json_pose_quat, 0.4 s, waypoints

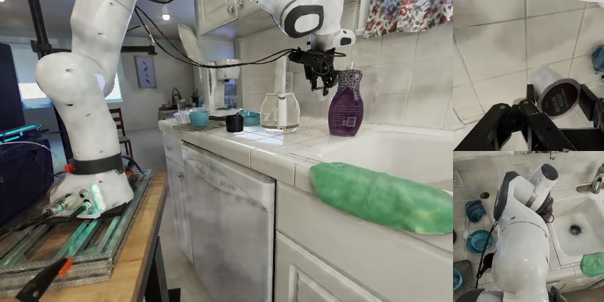R 745 191 343, 25 44 -86, -41 86 32, 46. Camera 271 -621 375, 12 95 -28, 99 -14 -4
{"arm": {"position": [0.745, 0.191, 0.343], "rotation": [0.168, -0.180, 0.948, 0.199], "gripper": 0.046}}

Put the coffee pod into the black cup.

{"arm": {"position": [0.593, 0.154, 0.446], "rotation": [0.138, -0.362, 0.893, 0.228], "gripper": 0.006}}
